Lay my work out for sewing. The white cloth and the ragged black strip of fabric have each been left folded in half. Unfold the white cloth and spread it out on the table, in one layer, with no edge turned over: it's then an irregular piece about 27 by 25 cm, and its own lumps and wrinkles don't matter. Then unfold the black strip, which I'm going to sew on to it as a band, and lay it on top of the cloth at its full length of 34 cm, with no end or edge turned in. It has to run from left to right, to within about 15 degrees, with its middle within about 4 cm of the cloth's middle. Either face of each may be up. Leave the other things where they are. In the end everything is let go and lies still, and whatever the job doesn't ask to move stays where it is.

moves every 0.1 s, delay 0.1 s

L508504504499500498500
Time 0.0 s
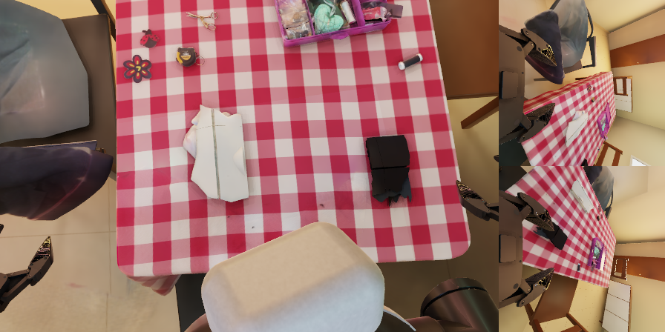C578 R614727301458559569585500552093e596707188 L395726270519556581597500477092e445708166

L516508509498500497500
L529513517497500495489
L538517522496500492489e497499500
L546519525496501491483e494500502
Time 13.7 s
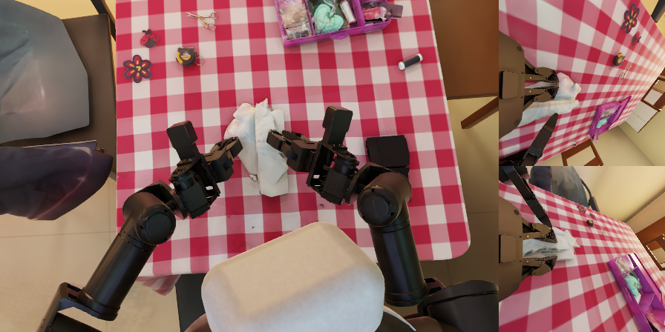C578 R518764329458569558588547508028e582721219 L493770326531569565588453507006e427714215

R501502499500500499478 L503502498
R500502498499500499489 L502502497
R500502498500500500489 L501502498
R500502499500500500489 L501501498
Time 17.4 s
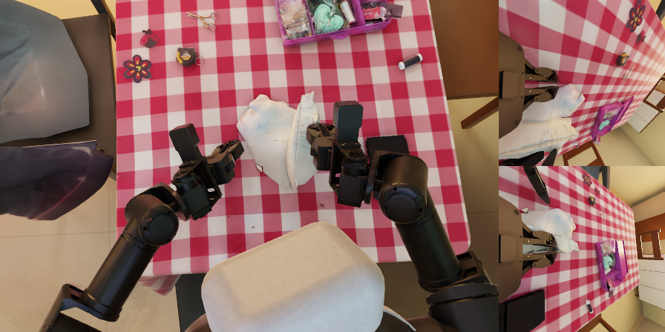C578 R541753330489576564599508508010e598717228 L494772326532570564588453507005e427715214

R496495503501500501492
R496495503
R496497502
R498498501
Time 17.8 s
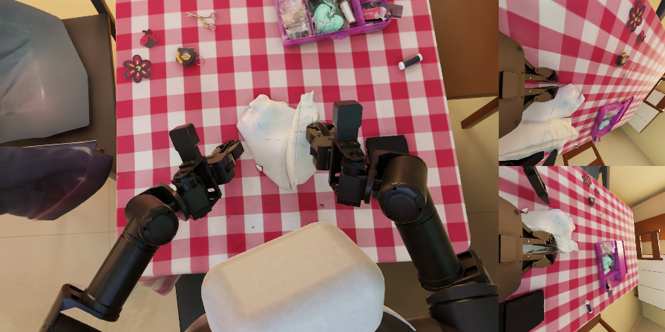C578 R541752331489576565599508508010e598717229 L494772326532570564588453507005e427715214

R499498501
hold
hold
hold
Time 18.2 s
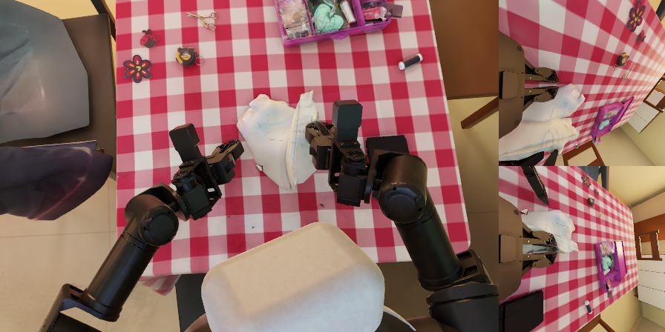C578 R540752331488575565599508508009e598717229 L494772326532570564588453507005e427715215

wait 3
L501490500
L502481500
L510478503501501499500
L516481505501502498500
L528488507500503497500
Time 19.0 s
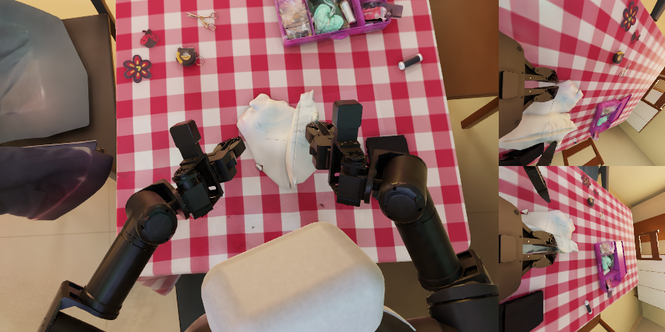C578 R540752331488575565599508508009e598717229 L496766326532570564588453507005e428715216

L536494510500504498500
L534501508500505498500
L528505507500504498500
L516510503e514504505
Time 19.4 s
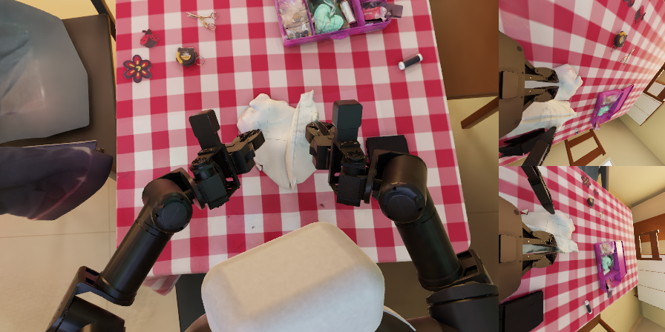C578 R540752331488575565599508508009e598717229 L508764330537568563587451502005e433716222

L510511500e510503501
L504512499
L503511499
L503507498
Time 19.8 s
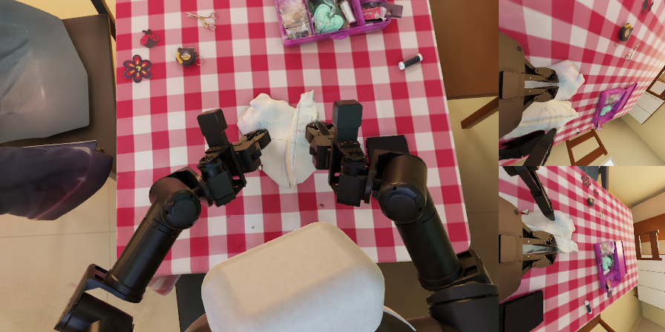C578 R540752331488575565599508508009e598717229 L511767331538568563587450501005e436717223

L502504498
L502503498
L502503498
L502503497
L502503497
L502503498
L502503498
L501502498
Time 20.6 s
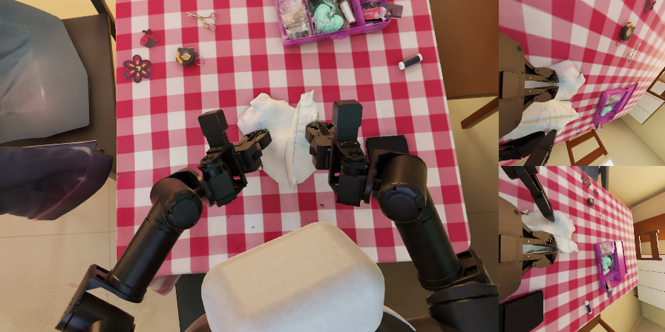C578 R540752331488575565599508508009e598717229 L511768331538568563587450501005e437717223

L500502498
L500501498
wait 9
R509502499 L500501501
R518503498499501500492 L500502501
R529510497498503501492
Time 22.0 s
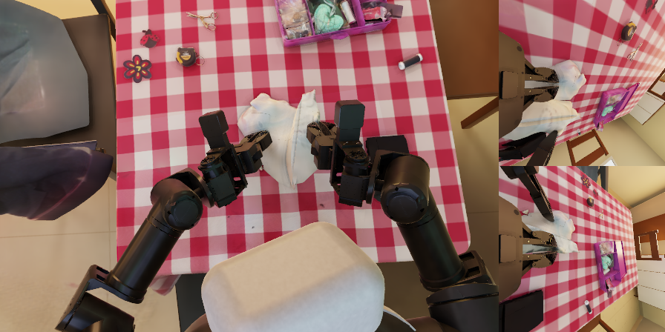C578 R542752331488575565599509508009e600716228 L511769330539568562587450501005e437717223

R531514496498504503492
R532522496499503503492
R529527497499502503492
R524528496
